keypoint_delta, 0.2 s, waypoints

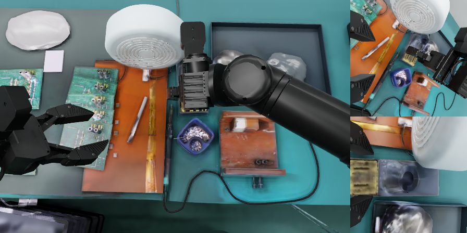R 49 707 269, -2 97 26, 100 0 5, 74. L -154 551 135, 58 75 33, 51 0 -86, 60. Camera 753, 1 96 28, 100 -1 0

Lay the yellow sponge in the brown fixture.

R500500500506500499497500499 L500500500497500504502500496
